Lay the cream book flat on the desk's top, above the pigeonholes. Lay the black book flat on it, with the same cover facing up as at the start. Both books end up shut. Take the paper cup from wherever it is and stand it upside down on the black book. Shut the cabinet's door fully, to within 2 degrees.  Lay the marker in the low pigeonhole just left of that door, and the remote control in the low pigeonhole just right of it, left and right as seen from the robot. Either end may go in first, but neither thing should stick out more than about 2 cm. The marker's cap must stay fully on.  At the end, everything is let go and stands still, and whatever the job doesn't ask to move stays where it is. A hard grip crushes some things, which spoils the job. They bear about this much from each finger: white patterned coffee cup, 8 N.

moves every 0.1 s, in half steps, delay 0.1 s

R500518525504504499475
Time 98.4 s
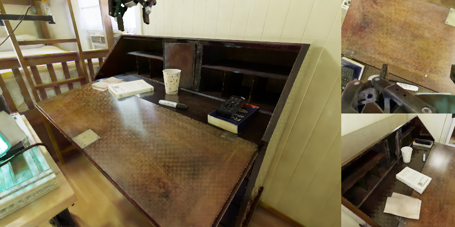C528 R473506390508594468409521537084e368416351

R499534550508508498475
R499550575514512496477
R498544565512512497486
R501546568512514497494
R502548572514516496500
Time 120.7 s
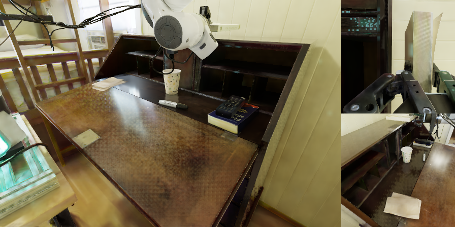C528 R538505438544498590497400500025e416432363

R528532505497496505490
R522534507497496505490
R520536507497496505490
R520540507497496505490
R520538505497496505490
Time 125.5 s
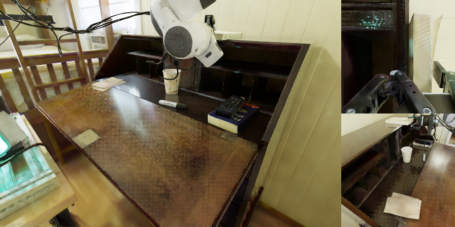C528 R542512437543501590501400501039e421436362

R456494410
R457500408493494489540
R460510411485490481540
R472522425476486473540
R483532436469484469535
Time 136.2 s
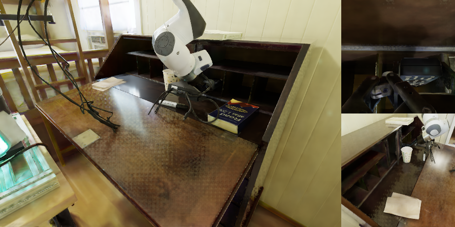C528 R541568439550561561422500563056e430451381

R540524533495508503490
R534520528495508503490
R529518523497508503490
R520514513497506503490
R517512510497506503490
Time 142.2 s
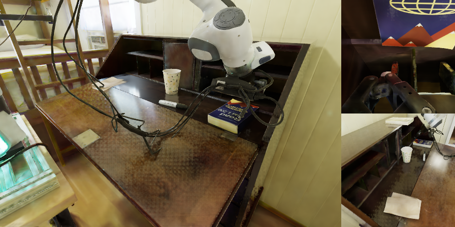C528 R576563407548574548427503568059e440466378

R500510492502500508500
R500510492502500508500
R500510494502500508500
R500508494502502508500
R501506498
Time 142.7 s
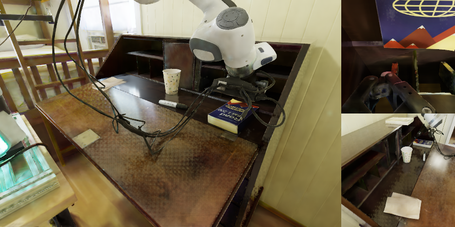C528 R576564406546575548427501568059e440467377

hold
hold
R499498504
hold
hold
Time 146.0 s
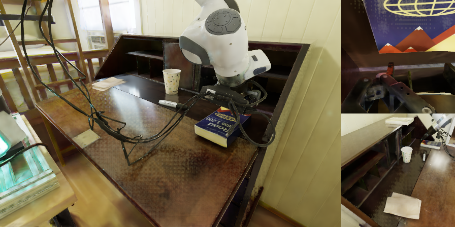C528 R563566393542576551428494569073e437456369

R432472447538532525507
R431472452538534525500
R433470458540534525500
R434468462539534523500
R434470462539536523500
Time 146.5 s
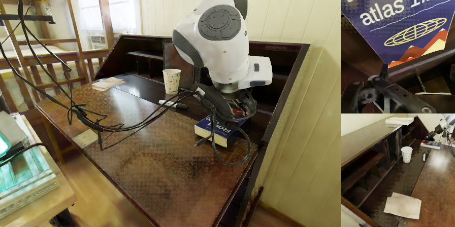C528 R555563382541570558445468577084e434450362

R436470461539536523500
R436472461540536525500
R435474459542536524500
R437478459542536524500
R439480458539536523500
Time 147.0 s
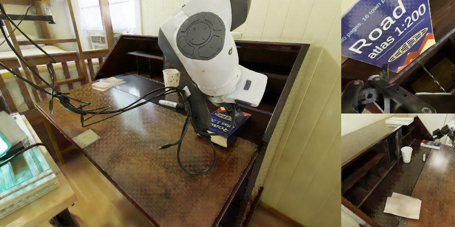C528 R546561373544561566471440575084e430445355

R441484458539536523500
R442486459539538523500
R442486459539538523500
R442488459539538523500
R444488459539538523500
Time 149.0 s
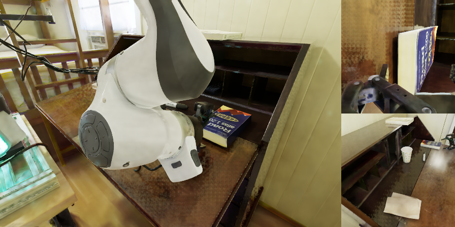C528 R528571355557543570528410532084e429445343

R504516493499506496500
R504512493498506494500
R502508493498506494500
R502506493498506494500
R500506494498504494500
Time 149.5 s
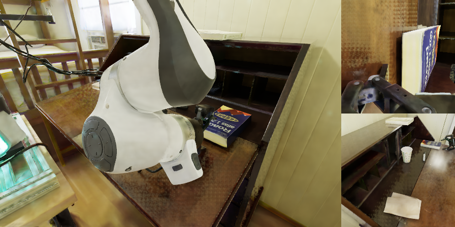C528 R529572355557543570528410532084e430446343

R500506494498504494500
R498506494
R497504495
R497506497
R495506497
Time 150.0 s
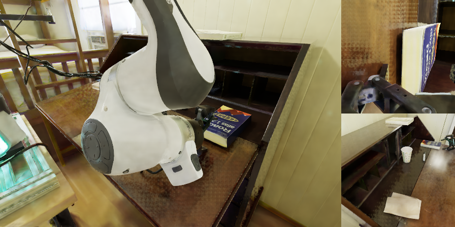C528 R529572355559542569527409532084e430447342

R494506500
R494506500
R494506500
R494506500
R494506500
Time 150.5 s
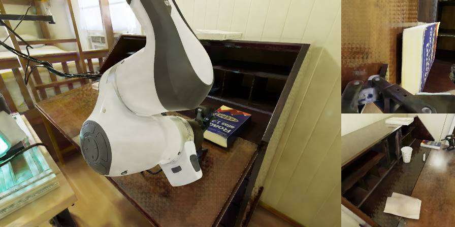C528 R529572355560541569526409532084e430447342

R499500498499502502500
R506494498
R509492502
R514492507
R518492514
R522492519
R523492523
R522494521
R520494520
R520494520497504503500
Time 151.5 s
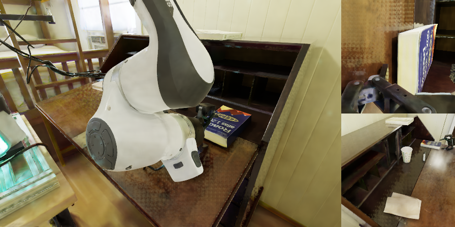C528 R531571358560540569526408531084e430447343

R517494518497504503500
R516494521497502503500
R515494519495502503500
R515494519495502503500
R515486517
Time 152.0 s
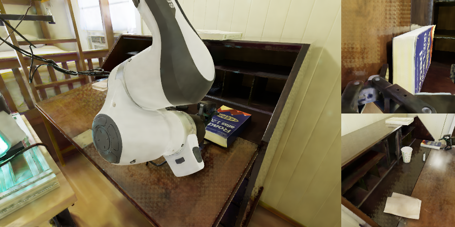C528 R532571360561539569526408530084e431447344

R515476517498502501500
R520462520500502500500
R524446521503502497500
R540444535
R554442548
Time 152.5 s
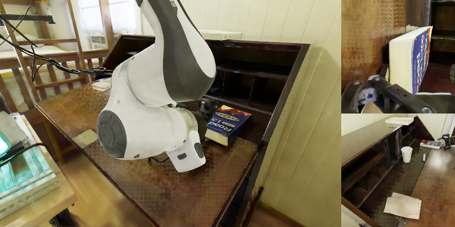C528 R534569363562537569524407528084e431447345

R563448560
R569456567499500502500
R569462565
R566470555
R559476544
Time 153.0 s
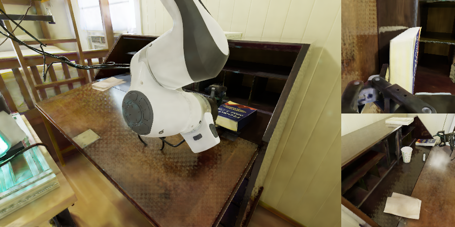C528 R543562374562536570521407529084e431447349

R546484527502502506500
R541488522502502506500
R538488519502502506500
R539488521500502506500
R537486523500502506500
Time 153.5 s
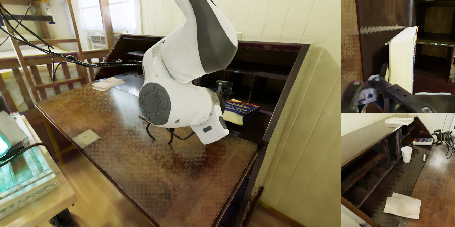C528 R548562378561535571521406528084e433448351

R535484524499502504500
R533484524
R533484522499502504500
R532484519500504506500
R527486516500504506460
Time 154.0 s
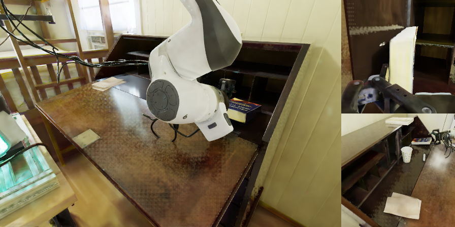C528 R550561381561536571521407529084e433449352

R524486512500504506460
R521486509499504504460
R521486509501504504460
R519486509501504504460
R519486509501502504460
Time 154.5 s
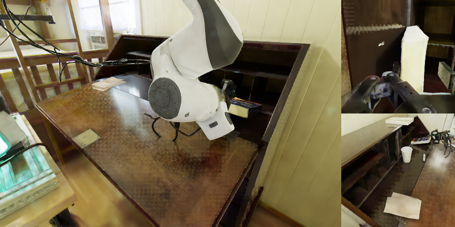C528 R551561381561536570522407529048e434450352

R517486510499502504460
R512490507499502504461
R505496503499500502470
R503498503500500500471
R501498504500498500471
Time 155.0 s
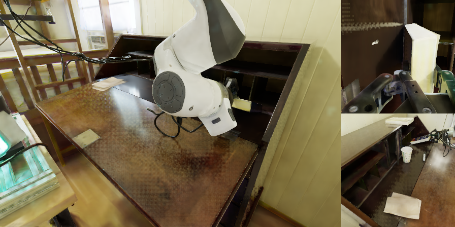C528 R553560382562537570524407528030e433449352

R501498504500498500471
R501498504
R501498504
R501498504
R501498504
R501498504
R501498504
R501498504
R501498504
R501498504
R501498504
R501498504
hold
R483476484503498497490
R466454464509498494490
R447428448512498489490
R427404434517498485490
R413374446518498483490
R406354465520496480490
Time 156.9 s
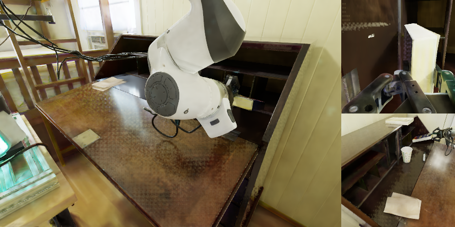C528 R550553374564531570522405522030e430445350

R418380486512496484490
R418372511512494482490
R416362528512494482490
R412346536516496481490
R426376526512498484490
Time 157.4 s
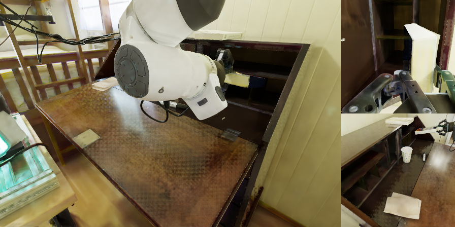C528 R542532375565521573514402516030e418434349

R424370524515498486490
R422362525517500485490
R419348530519500485490
R431378520515500488490
R429374529515500486490
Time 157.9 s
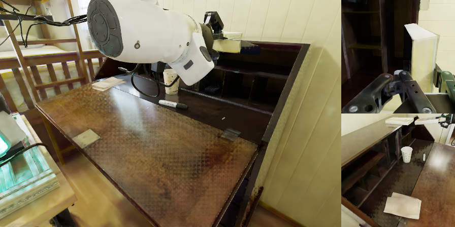C528 R535511380566512574507401510030e404425351

R427370538517500485490
R435388559517498487490
R444406577513498488490
R453428587512498491490
R468460589509500494490
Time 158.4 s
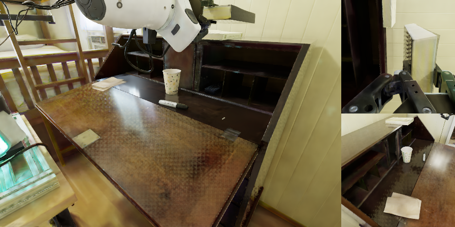C528 R530494390566503575502400503030e393420354

R479486586505502495490
R489500584
R490502556498502494490
R498508554498502494490
R505510559498502492490
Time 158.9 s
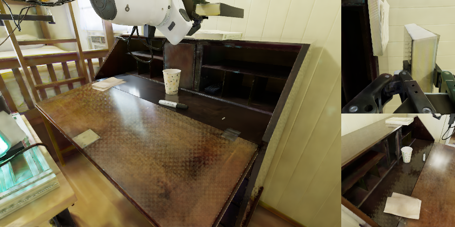C528 R527492408565501576502400499030e391419358

R512512569498502492490
R513510557498502492490
R518512561496502493490
R520512561496504493490
R523512562498504492490
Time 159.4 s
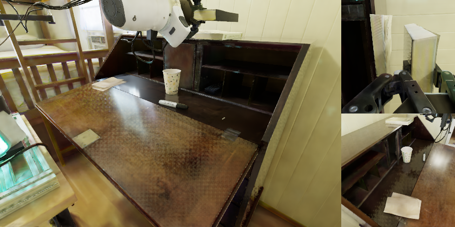C528 R529496422566501575503400499030e395421361

R520508551498502492490
R520516538498502492490
R523518523496502491490
R522520515496504491490
R521518511496504493490
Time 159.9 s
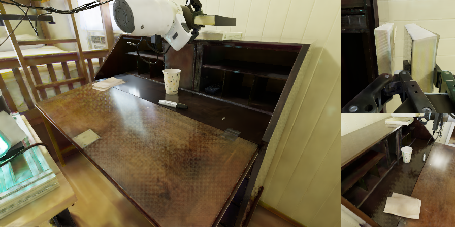C528 R531499431565501576503400499030e399423363

R519514509498502492490
R514506505498502492490
R512504499497502490490
R510504497497502490490
R507506496497502490490
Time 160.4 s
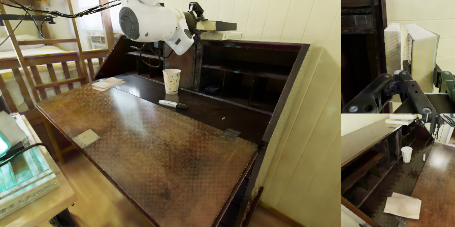C528 R533503434566501576503400499030e403425364

R507508496497502490490
R505504497497502490490
R505500497498502492490
R503498495500502492490
R503498495498502492490
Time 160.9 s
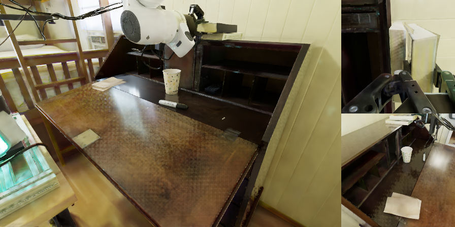C528 R533504434566502575503400500030e405425364

R500498494498502492490
R500498494498502492490
R500498494500502494490
R500498494
R499496496
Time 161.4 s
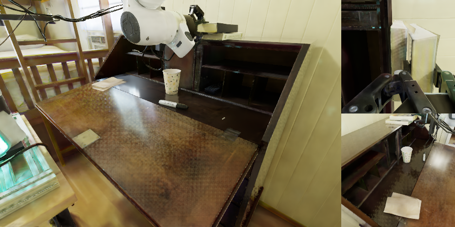C528 R534505434567501575501400501030e405425364

R497496497
R497496495
R497496495
R497496495
R497496497
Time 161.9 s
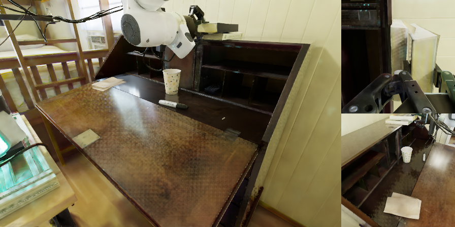C528 R534505434567500575500400500030e405426364

R498498499
R496498501
R496498501
R496498501
R498496501
R498496501
R498496501
R498496501
R498496501
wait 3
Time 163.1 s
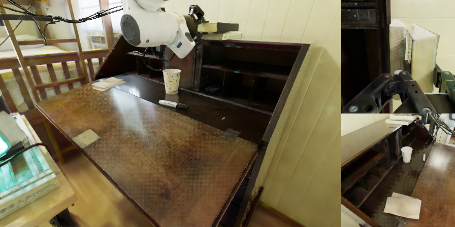C528 R534504433567499575499400500030e405425364

hold
hold
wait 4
R500502500498500501514
R500502500498500501514
R500502500498500501514
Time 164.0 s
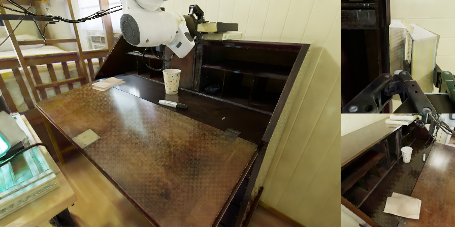C528 R534504433567499575499400500032e405425364

R500504500498500501509
R500508500
R500512500
R500510500
R500510500
R502510499
R502508499
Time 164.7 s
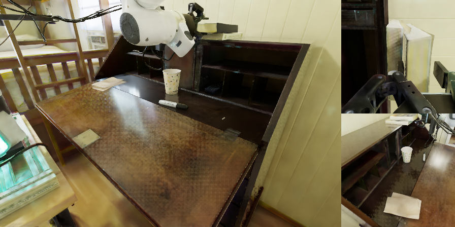C528 R533503433567499575499400500044e404425364

R502506499
R502506501
R501504502
R501504502
R501504502
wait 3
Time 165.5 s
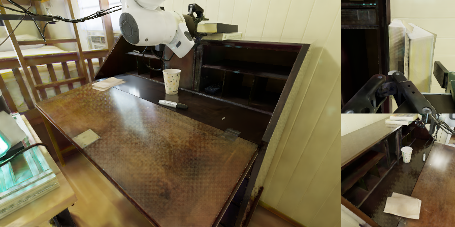C528 R533504433567500574499400500044e405425364

hold
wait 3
R485498483
R470498464
R455496446
R443490432
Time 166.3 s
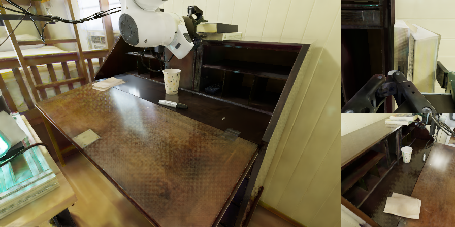C528 R532507431567502575500400502044e404425363

R448480445
R459480461
R470480479506498498500
R477480490506498498500
R485490490506498498479
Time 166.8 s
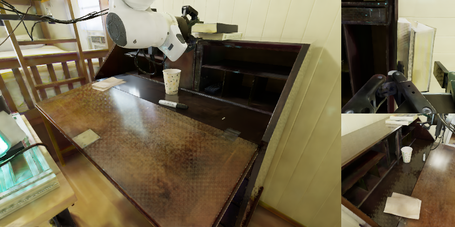C528 R528506426567502574500400503044e400423362

R489498488506498498479
R493508487506498498481
R497514490504498499490
R512512505
R526508522
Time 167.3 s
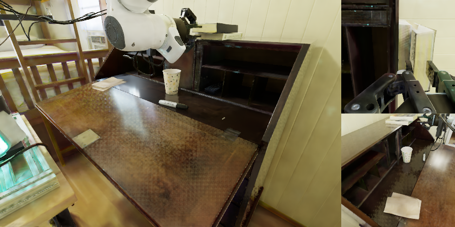C528 R526507425566501575500400502023e400423362

R540504535
R550502547
R555504552
R559508553
R561510552
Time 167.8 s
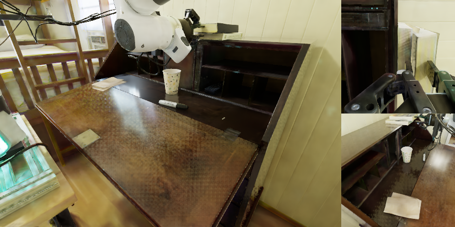C528 R531507431564500577499400501023e405425363

R564508554
R563508552501506502500
R558508547501506502500
R552510540501506502500
R543510530502506501500
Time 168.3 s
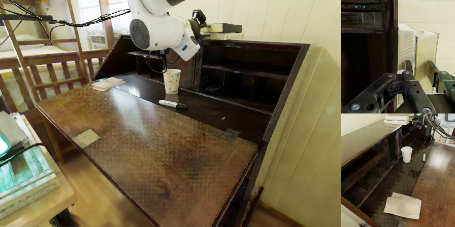C528 R538507439564500577499400501023e411429365

R540510525502506501500
R537510523501506502500
R535508524501506502500
R534508526501506502500
R534508526501506502500
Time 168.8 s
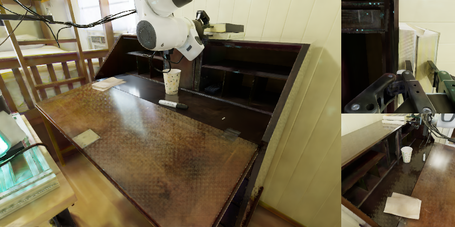C528 R541507442564499577499400500023e413431366

R534508526501506502500
R528508521501506502500
R525508518501506502500
R522508513501506502500
R520508511501506502500
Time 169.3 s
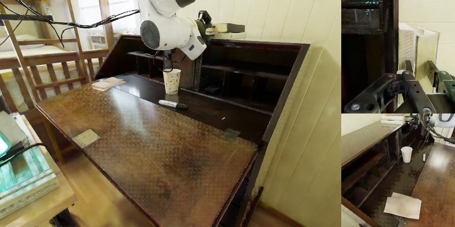C528 R542507444564499577499400500023e415432367

R520508511501506502500
R519508509501506502500
R517508510
R512508507
R507506504
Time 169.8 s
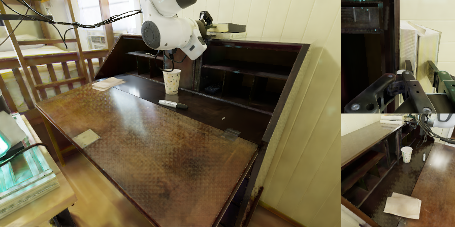C528 R545508445566500575499400500023e416433367

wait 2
R497496497
R497496497
R497496497
R497496497
R497496497
R497496497
R497496497
R497496497
R497496497
R497496497
R497496497
R497496497
R497496497
R497496497
R497498497
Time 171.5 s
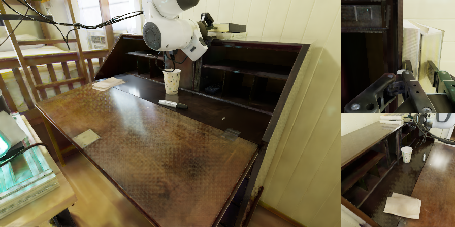C528 R545509445566500575499400500023e417433368

R498498499
R475502478501500502540
R453506456503500505540
R434510439504500507540
R443504447505500505540
